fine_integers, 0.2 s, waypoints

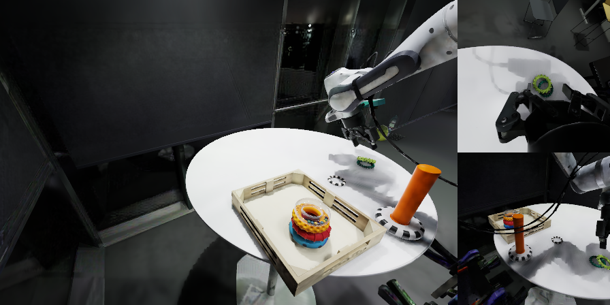R 602 -290 74, -42 -35 -84, -89 33 31, 82. Camera 285 553 445, 77 -42 -48, -50 -87 -4
60197,-29039,7374,15501,-20460,381,8184

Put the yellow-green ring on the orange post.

60202,-28698,7380,15504,-20559,303,8200
